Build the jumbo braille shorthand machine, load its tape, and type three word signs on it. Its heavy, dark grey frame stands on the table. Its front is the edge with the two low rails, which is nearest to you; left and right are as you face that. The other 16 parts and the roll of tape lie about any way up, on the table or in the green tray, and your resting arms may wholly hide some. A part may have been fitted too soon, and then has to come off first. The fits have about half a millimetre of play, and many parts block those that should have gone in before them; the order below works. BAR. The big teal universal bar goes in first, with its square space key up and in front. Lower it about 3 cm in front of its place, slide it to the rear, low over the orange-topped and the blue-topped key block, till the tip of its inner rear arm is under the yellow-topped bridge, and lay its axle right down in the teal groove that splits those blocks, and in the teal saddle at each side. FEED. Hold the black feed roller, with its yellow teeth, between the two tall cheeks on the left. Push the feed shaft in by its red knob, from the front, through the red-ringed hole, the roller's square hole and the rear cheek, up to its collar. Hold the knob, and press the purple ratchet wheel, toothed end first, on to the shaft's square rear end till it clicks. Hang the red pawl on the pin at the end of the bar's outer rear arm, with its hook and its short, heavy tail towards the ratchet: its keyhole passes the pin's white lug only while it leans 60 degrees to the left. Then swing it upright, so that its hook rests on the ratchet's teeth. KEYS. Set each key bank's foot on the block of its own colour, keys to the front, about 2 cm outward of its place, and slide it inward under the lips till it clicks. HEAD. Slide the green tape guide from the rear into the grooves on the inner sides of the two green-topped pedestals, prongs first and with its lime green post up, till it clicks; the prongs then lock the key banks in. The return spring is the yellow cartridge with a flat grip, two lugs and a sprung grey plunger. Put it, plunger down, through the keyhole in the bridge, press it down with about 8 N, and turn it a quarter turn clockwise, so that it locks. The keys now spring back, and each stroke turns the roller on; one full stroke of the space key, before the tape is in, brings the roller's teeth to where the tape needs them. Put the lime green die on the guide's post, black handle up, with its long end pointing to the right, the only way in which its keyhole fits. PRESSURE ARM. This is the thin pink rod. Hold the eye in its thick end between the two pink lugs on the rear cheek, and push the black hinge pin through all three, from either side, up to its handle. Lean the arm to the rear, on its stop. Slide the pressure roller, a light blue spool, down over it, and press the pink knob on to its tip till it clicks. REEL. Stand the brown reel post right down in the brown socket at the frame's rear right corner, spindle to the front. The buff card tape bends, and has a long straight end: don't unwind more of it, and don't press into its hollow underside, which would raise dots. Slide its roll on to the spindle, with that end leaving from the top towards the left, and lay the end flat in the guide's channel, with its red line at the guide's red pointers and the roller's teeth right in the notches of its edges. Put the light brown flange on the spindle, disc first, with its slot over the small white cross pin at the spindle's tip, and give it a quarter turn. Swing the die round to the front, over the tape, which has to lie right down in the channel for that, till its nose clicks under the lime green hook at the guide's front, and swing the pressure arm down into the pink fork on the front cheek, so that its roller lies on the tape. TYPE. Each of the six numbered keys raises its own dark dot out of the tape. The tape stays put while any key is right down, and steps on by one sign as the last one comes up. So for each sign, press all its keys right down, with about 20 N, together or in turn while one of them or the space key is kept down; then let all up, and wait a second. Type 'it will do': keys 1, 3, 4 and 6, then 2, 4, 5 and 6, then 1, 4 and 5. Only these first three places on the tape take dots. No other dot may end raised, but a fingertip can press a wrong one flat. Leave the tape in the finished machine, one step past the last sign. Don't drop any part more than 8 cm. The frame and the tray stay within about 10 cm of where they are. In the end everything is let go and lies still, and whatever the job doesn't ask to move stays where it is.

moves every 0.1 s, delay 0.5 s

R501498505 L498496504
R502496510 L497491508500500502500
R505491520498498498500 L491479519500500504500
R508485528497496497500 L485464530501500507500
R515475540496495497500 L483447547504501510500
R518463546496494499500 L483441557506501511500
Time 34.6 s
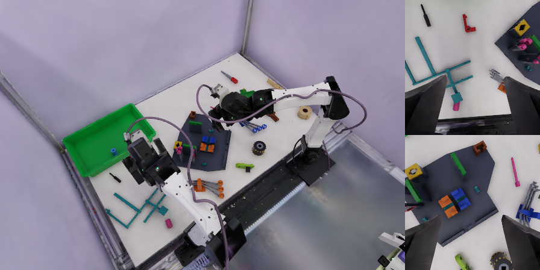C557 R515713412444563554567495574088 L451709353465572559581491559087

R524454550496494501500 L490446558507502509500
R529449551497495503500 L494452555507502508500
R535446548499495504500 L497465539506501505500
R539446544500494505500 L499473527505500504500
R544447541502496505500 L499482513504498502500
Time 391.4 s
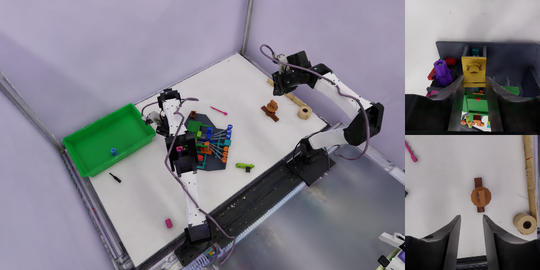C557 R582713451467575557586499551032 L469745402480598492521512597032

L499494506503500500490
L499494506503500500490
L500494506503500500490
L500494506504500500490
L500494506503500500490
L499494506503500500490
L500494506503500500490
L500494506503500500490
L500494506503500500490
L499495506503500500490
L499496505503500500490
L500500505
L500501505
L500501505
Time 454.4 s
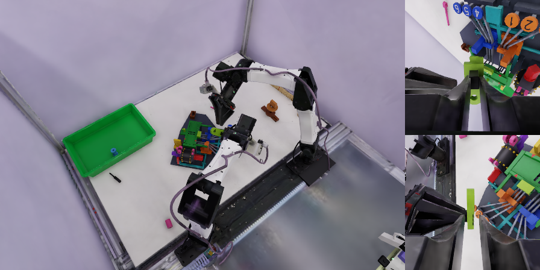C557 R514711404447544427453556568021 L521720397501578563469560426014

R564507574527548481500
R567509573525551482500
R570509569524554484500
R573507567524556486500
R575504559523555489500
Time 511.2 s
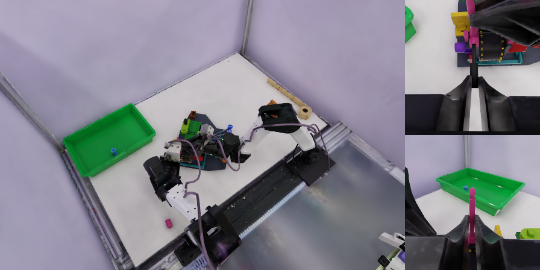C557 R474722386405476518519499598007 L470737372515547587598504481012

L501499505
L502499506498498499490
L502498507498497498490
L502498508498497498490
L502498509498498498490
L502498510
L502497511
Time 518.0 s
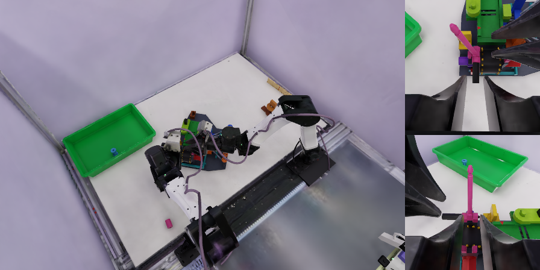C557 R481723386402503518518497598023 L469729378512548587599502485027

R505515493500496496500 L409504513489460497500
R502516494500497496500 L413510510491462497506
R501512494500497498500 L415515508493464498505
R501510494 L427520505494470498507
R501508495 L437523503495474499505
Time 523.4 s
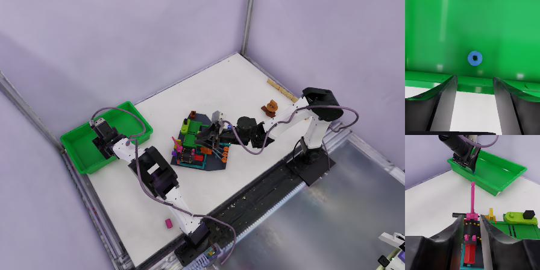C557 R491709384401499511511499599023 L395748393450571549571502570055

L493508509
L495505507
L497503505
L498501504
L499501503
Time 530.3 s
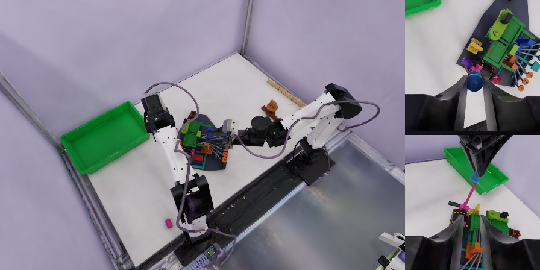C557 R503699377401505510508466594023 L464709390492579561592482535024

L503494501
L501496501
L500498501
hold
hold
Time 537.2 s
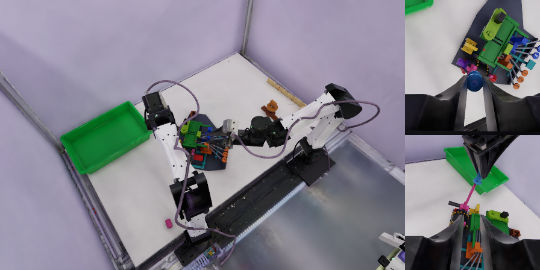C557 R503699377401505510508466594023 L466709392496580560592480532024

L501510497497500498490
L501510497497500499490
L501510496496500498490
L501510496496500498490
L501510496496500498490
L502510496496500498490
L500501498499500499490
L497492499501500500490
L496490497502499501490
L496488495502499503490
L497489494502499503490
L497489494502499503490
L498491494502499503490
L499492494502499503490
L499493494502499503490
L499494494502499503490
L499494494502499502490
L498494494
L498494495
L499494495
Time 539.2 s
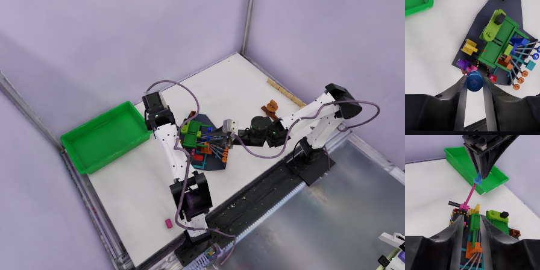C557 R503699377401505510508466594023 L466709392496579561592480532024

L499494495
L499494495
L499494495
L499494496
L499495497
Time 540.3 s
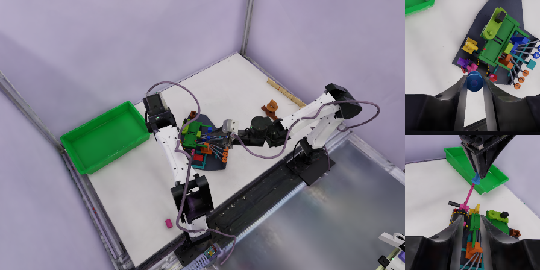C557 R503699377401505510508466594023 L466709391495579561592480532024

L499495503
L499496503
L499496502
L499496503
L499496503
L499497503
L498497503
L498497503
L499497502
L499498502
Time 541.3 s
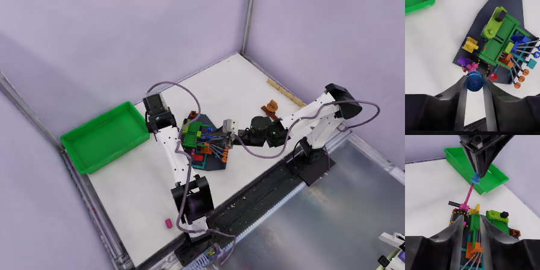C557 R503699377401505510508466594023 L466708390495579561592481533024

L499498502
hold
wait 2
L500502499
L500502499
L500502499
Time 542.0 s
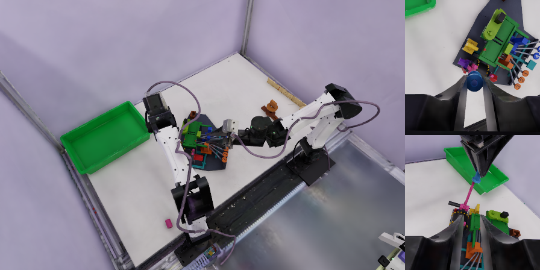C557 R503699377401505510508466594023 L466707391494578562593481532024

L500502499
L500502499
L500502499
L500502499
L500502499
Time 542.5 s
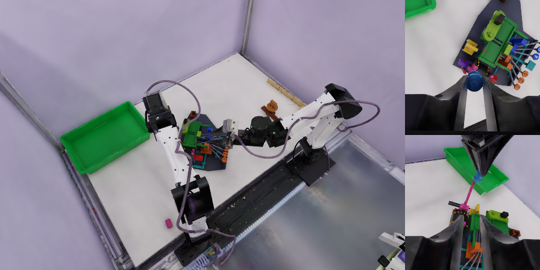C557 R503699377401505510508466594023 L466707391494578563593481532024

L500502499
L500502499
L500502499
L501502500
L501502500
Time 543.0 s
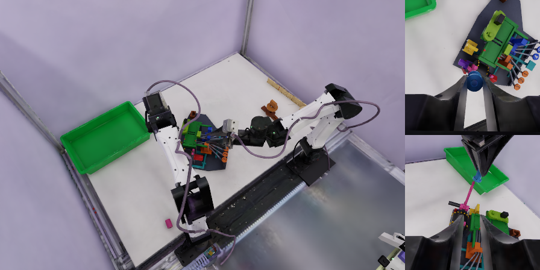C557 R503699377401505510508466594023 L466707391494578563593481532024

L501502500
L501501499
L500500498501500499490
L500500498
L499501497502500499490
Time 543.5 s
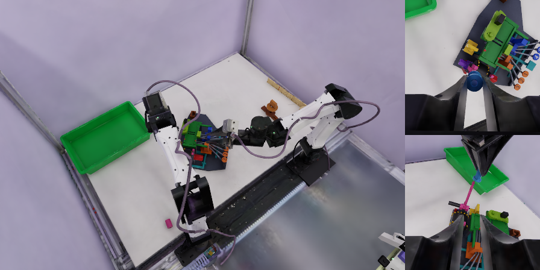C557 R503699377401505510508466594023 L465707391494578563593481532024

L500500497
L501500497503501499490
L501497498504502500490
L502497498504502500490
L502497499504502500490
L502497500503501500490
L503498500
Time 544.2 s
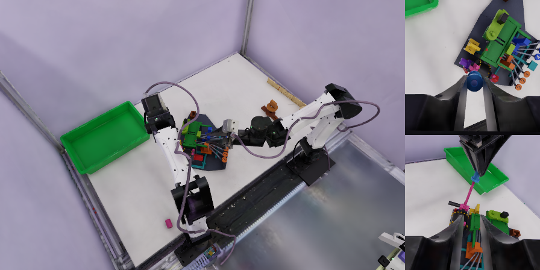C557 R503699377401505510508466594023 L465708390494578562592481534024

L503499500
L503499500
L503498500
L502497501
L503498501
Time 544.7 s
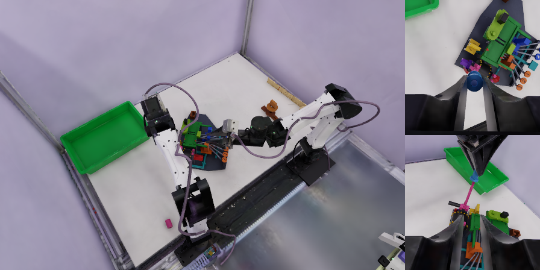C557 R503699377401505510508466594023 L464708389494577564592480533024

L503498501
L502498500
L502499500
hold
hold
hold
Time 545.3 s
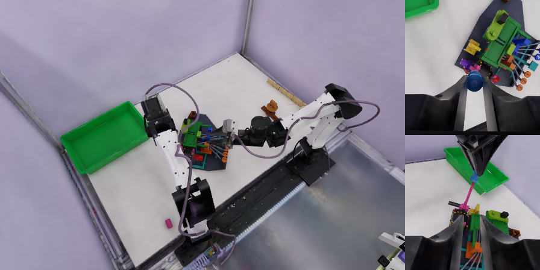C557 R503699377401505510508466594023 L464708389494576564593480532024

hold
hold
L501501500
L502501500
L502502500
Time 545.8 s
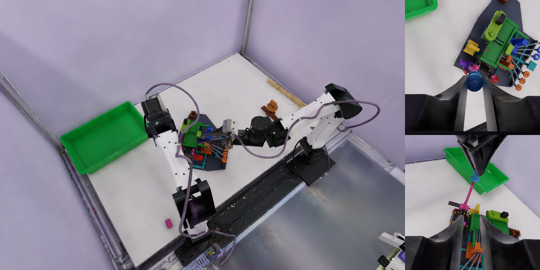C557 R503699377401505510508466594023 L465708389494576565593480532024

L502502500
L501501500
L501501501
hold
L501501501
hold
L501502500
L502502500
L502503500
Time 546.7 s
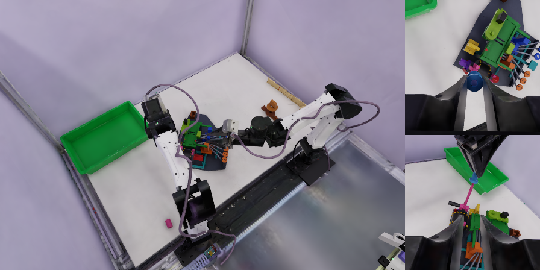C557 R503699377401505510508466594023 L465709389495576565593479532024

L502504500
L503504501
L503505501
L503505501
L502502500
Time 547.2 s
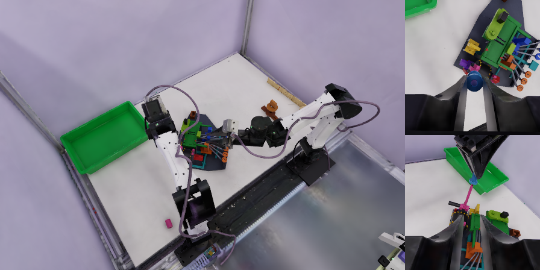C557 R503699377401505510508466594023 L465710389495576565593479532024

L501500501
hold
hold
L501502500
L501504500500500500490
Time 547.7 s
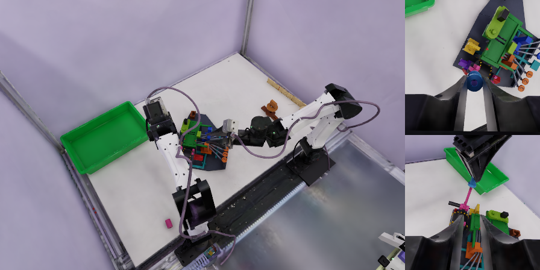C557 R503699377401505510508466594023 L466712389495576565593479531024

L502508500499499500490
L502509501
L503513501
L504517501
L503518501
L503519501
L503519501
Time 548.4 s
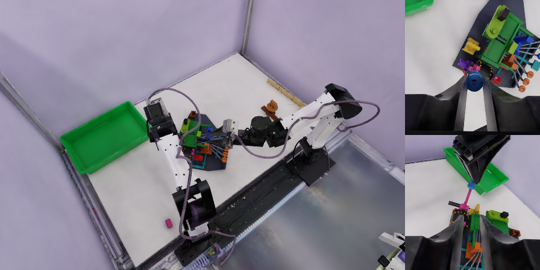C557 R503699377401505510508466594023 L466714389495576565593479531024

L503520501
L503518501
L503517500
L502514500
L501512500
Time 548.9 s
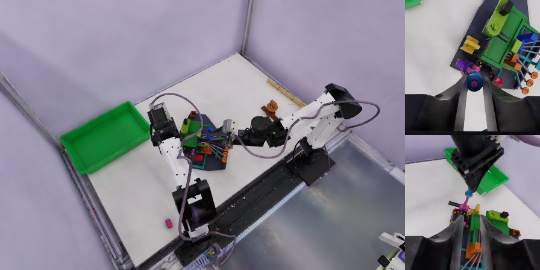C557 R503699377401505510508466594023 L468721389496576565593479530024

L500507500
L500503500
hold
hold
hold
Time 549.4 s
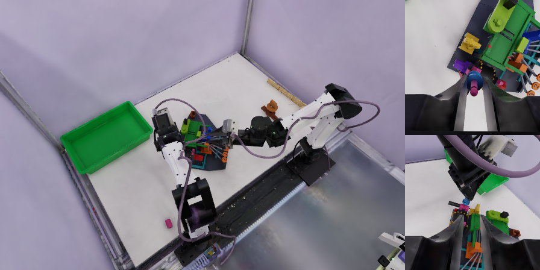C557 R503699377401505510508466594023 L470727389496576565593479530024

hold
hold
hold
hold
hold
hold
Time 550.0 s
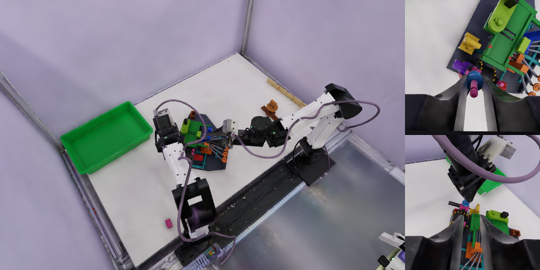C557 R503699377401505510508466594023 L470729389495576565593479531024

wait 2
L499501499500500500517
L500500499500500500517
L499496496500500500516
L499492494
L500483485
L503477477
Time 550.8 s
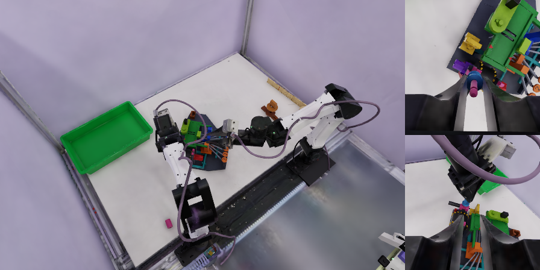C557 R503699377401505510508466594023 L470729389494576565593480532024

L502473473
L501471472
L496484472494500500500
L492496473490501501500
L484514458479500503500
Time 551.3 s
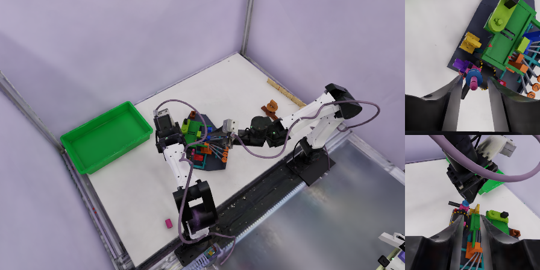C557 R503699377401505510508466594023 L470728388494575565593480532039

L476528443470500504500
L472534429463499504506
L471539422459499502506
L477542419458500498508
L482543417458501495500
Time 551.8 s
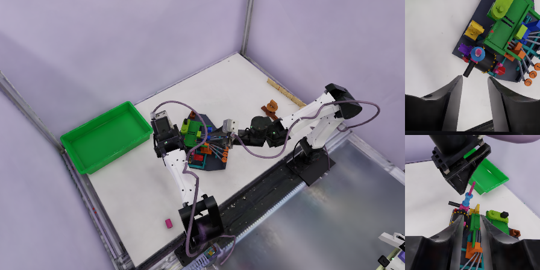C557 R503699377401505510508466594023 L470721378491577563592482535039

L492545416460502491505
L501549414460503488500
L510545420464503485505
L514538427468503484500
L515529439474503485500
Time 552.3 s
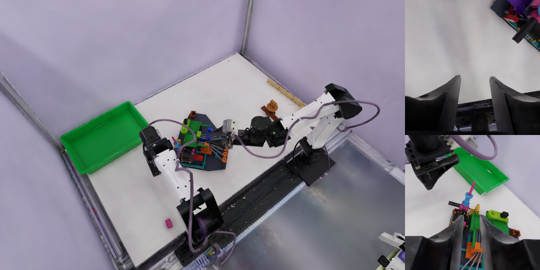C557 R503699377401505510508466594023 L459731355486594530590500544047

L516523446477503486500
L514518460483503488500
L512515471488503490500
L509509481492503492500
L506504487494502494500
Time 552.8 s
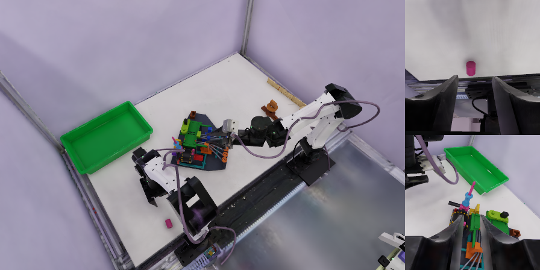C557 R503699377401505510508466594023 L459747329497600492589506544053

L505501490494502495500
L505501490494501495500
L506500489494501494500
L507500489494501494500
L507500490495501494500
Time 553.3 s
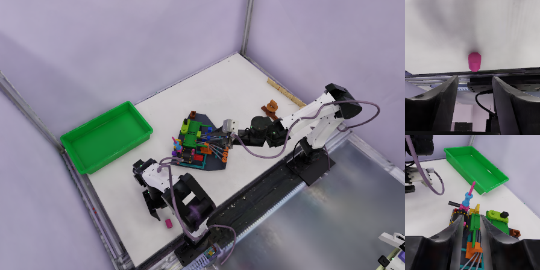C557 R503699377401505510508466594023 L461753319504598480590505543053

L506498492496501495500
L505498494497501497500
L503498496
L502499499
hold
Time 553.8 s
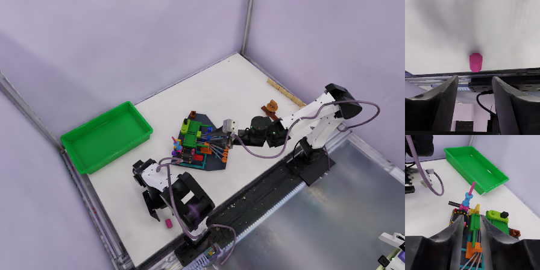C557 R503699377401505510508466594023 L461754318505598478591505542053

hold
hold
hold
L500506500
L500513498
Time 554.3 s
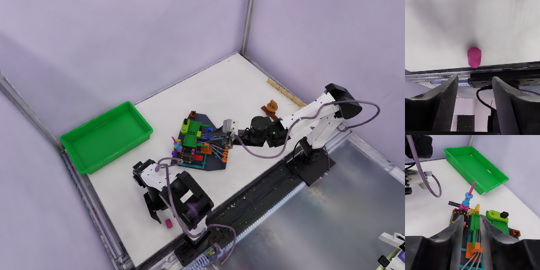C557 R503699377401505510508466594023 L463753316508597475591503541053

L501521496
L500526496
L498526497
L496525499502500502500
L494521501503500502500
L494517502503500502500
L494512503503500503500
L495507503503500503500
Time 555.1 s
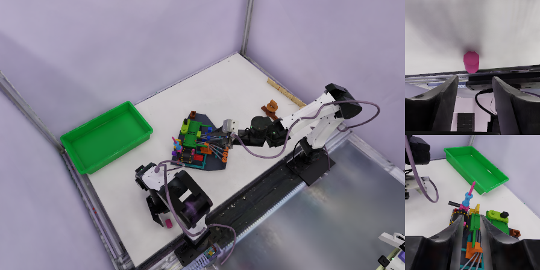C557 R503699377401505510508466594023 L465757314510596473591502541053

L496505503502500502500
L497504502
L497503502
L497503501
L498503501
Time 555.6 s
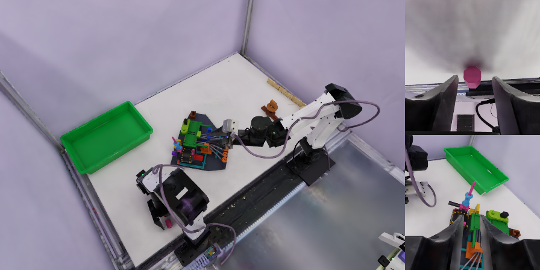C557 R503699377401505510508466594023 L465763313510596473591502541053

L499502500
hold
hold
hold
hold
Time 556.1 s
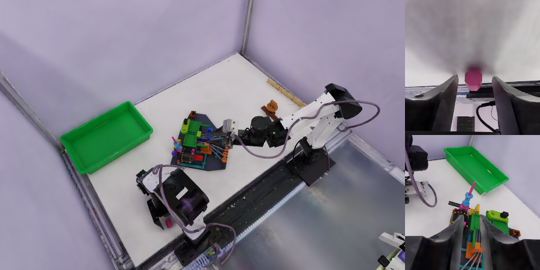C557 R503699377401505510508466594023 L464764314508596475591503541053

hold
L500500500500500500460
L500500500500500500460
L500500500500500500460
L500500500500500500478
L500500500500500500479
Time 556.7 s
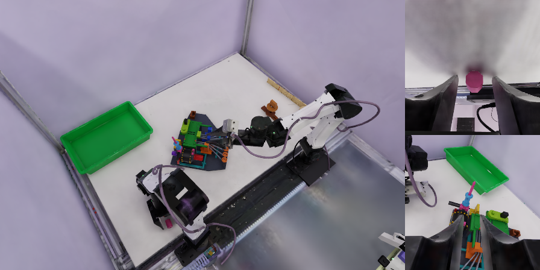C557 R503699377401505510508466594023 L464765314508596475591503541053

L500500500500500500479
hold
hold
hold
hold
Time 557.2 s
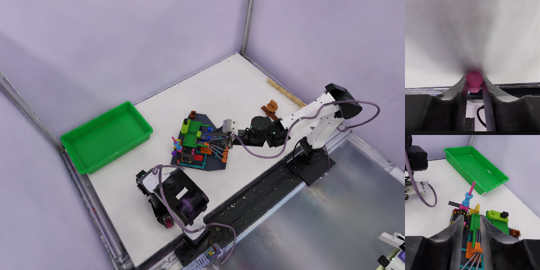C557 R503699377401505510508466594023 L464765314508596475591503541022

L500494500
L500489499
L499481502500500501490
L497473505501500502490
L490461516504498507490
L485452525507497512490
L480443538512495518490
L478438547516493522490
L478436558522492525490
L478438566527492526490
L482440571531492525490
L485441575534491523490
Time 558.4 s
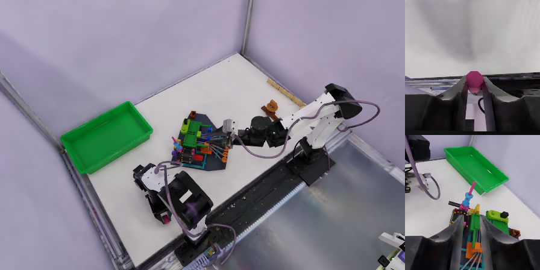C557 R503699377401505510508466594023 L461756317503598478591506541022

L488439580538491522490
L490435584542491521490
L495429585546492518490
L499423585550492516490
L506419583552494513490
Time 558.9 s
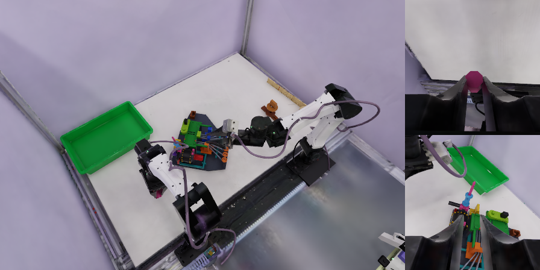C557 R503699377401505510508466594023 L453737338476597502586520547022

L512416581554496511490
L518426572552498508490
L522436564550499505490
L522455549544499502490
L522469539538500500490
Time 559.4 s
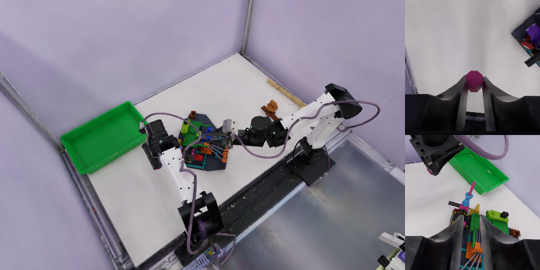C557 R503699377401505510508466594023 L453722363458583536580516558022

L515475529530499500490
L509474523525499500490
L505471518521498501490
L503471515519498501490
L504474512517499501490
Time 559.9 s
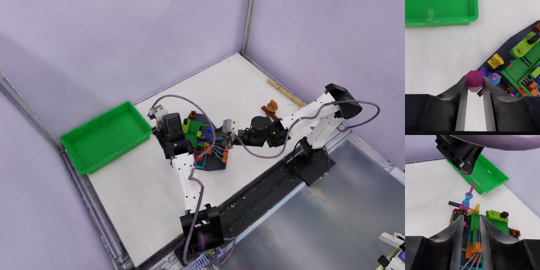C557 R503699377401505510508466594023 L461711384454558567581496559022

L505476512516500500490
L506477511515500500490
L506477511514500500490
L506474511514500500490
L505472511514500500490
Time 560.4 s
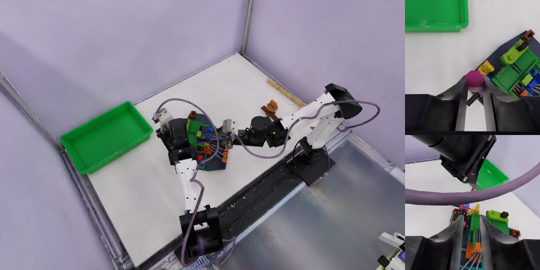C557 R503699377401505510508466594023 L463715387453551572580490559022

L504472510514500500490
L504472510513500500490
L504472510513500500490
L503473509512500501490
L502478508510500501490
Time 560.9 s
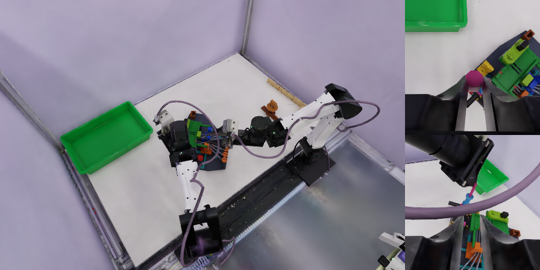C557 R503699377401505510508466594023 L464716388453550573580489559022

L500486506506499501490
L499494504503499500490
L499499502
hold
hold
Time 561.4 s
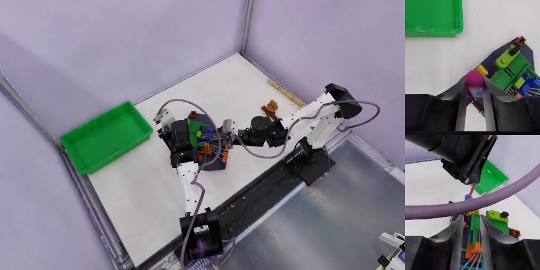C557 R503699377401505510508466594023 L465712389454544577580485557022

hold
hold
hold
R500497502
R499494504
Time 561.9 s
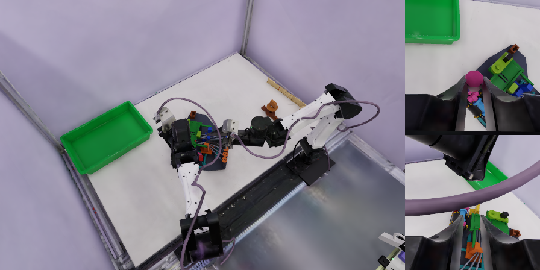C557 R503699377401505510508466594023 L465709391453540579580482557022

R496499514500503495500 L500495500
R493504525501505490500 L501489499501500500490
R492514545500509482500 L505488499498504506490
R493528560499511475500 L508492497494507511490
R500539571497513469507 L515497494484515527490
R507543575495514467507 L519499491476522541490
